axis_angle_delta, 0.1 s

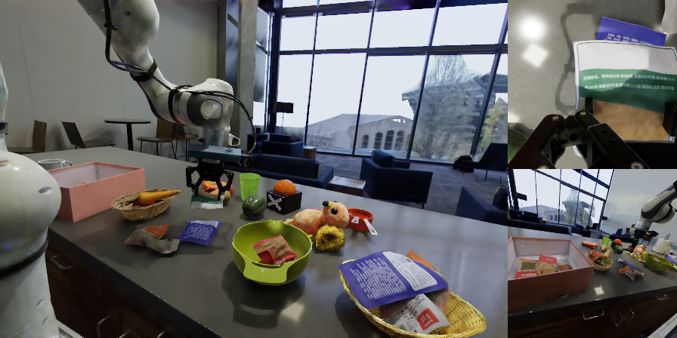R 466 -33 110, -5 8 -100, -51 86 9, 64. Camera -127 -444 382, 89 39 -23, 41 -91 4

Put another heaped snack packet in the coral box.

position: -0.1 4.5 2.1; rotation: -0.60 -0.09 -0.79 3.1; gripper: 6.3
